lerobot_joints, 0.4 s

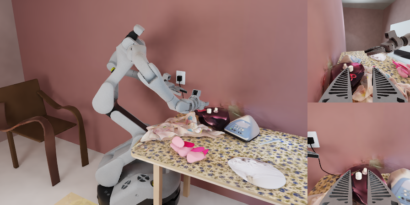R joints 35 -80 -136 -109 60 33 18, 485 -80 220, 46 86 -25, 88 -47 0, 45. L joints 115 19 -13 -140 -15 -5 -31, 338 102 229, 77 -61 -17, -62 -78 0, 66. Base. Camera 252 -1925 887, -6 94 -34, 100 7 0
{"right_j1.pos": 34.9, "right_j2.pos": -79.8, "right_j3.pos": -136.1, "right_j4.pos": -109.5, "right_j5.pos": 60.4, "right_j6.pos": 33.4, "right_j7.pos": 17.6, "right_grip.pos": 37, "left_j1.pos": 114.5, "left_j2.pos": 19.1, "left_j3.pos": -12.8, "left_j4.pos": -140.3, "left_j5.pos": -14.9, "left_j6.pos": -4.9, "left_j7.pos": -30.6, "left_grip.pos": 55, "forward.pos": 0.0, "left.pos": 0.0, "turn_left.pos": 0.0}

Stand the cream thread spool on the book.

{"right_j1.pos": 35.0, "right_j2.pos": -79.9, "right_j3.pos": -136.4, "right_j4.pos": -109.5, "right_j5.pos": 60.1, "right_j6.pos": 33.4, "right_j7.pos": 17.6, "right_grip.pos": 38, "left_j1.pos": 114.5, "left_j2.pos": 19.1, "left_j3.pos": -12.8, "left_j4.pos": -140.3, "left_j5.pos": -14.9, "left_j6.pos": -4.9, "left_j7.pos": -30.6, "left_grip.pos": 56, "forward.pos": -0.3, "left.pos": -0.1, "turn_left.pos": 0.0}
